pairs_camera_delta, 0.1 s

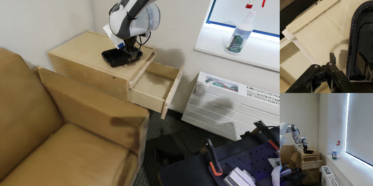R -69 -186 783, -16 55 82, -50 -76 41, 44. Camera 483, 5 -72 -70

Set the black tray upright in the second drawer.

position x=-14 y=+10 z=+29 rotation rx=+1.1 ry=-1.2 rz=+1.4 grip=-4
